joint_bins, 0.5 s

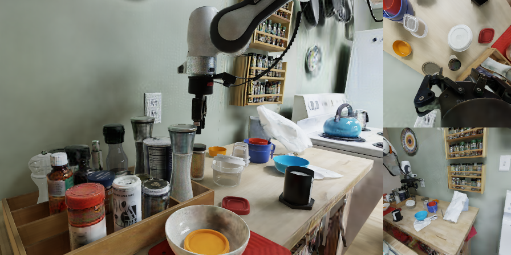R joints 10 20 20 -110 -8 129 -5, 542 301 150, -1 0 -100, -63 78 1, 87. Camera 42 780 292, 73 -66 -19, -66 -75 3

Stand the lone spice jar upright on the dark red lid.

130 142 125 125 121 144 133 254
